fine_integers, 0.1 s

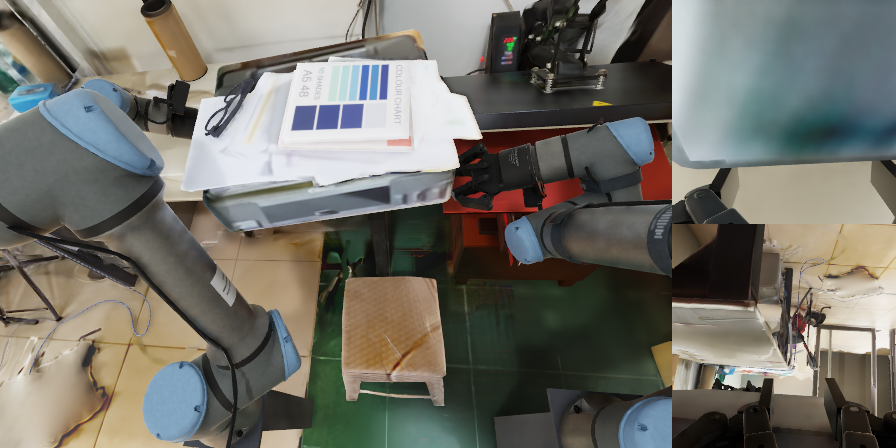R 424 -82 304, 5 89 -44, -100 1 -8, 36. L 589 369 299, 9 -90 -42, -99 -10 1, 86. Camera -4 3 936, 47 17 -87, 8 -99 -15
42424,-8170,30355,-15481,14941,8767,3641,58935,36928,29938,16129,-14426,10245,8643

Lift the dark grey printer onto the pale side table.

43167,-7007,30589,-15430,14883,8674,3549,60000,37845,29952,16131,-14522,10156,8650
